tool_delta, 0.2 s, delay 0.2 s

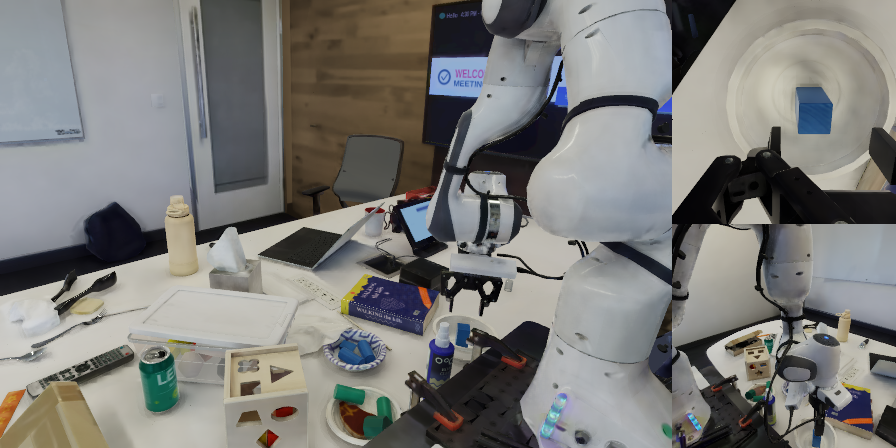R 333 533 883, 0 100 0, -98 0 22, 66. Camera 648, 1 34 94, 100 -3 0

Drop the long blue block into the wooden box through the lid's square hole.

R499499554500501499490
